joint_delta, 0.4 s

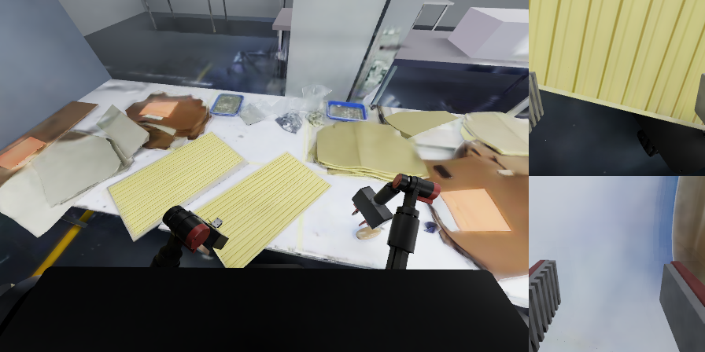R joints 116 -90 -67 -86 -11 110 48, 400 -412 63, 0 -1 -100, -95 -31 0, 43. L joints -76 -106 143 -126 27 117 -1, 305 186 118, 14 -9 -99, -55 -83 0, 68. Torso joints 661. Base. Camera 109 2 786, 59 0 -81, 1 -100 0

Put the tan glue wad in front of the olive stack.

R484509495444497527491516 L500500500500500500500501 B500500500
